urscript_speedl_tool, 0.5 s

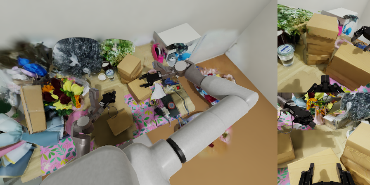R 16 675 387, -90 42 -12, -14 -1 99, 49. L -160 686 318, 46 30 84, 89 -17 -43, 0. Camera 861, 0 91 42, 100 0 0

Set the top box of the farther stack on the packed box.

speedl(in_tool([-0.063, 0.220, -0.060, -0.37, 0.28, 0.15]), a=5) # right
rq_move(74) # right
speedl(in_tool([0.048, -0.034, 0.185, -0.12, 0.27, 0.52]), a=5) # left
rq_move(255) # left
